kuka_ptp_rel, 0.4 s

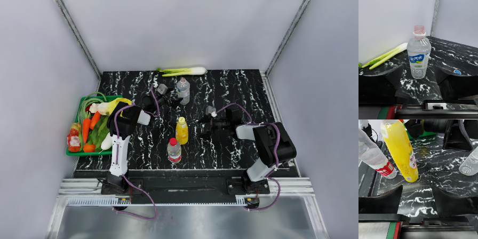R joints 14 94 34 27 -65 -25, 281 -78 88, 11 97 -23, 99 -13 -8, 87. L joints -19 128 60 76 32 -5, 492 43 119, 63 -77 12, -77 -64 0, 87. Camera -176 9 958, 51 2 -86, 0 -100 -2

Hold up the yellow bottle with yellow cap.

R: PTP_REL {A1 0.35, A2 0.25, A3 -3.09, A4 14.50, A5 -1.26, A6 7.52}
R: GRIP(88.0)
L: GRIP(87.5)
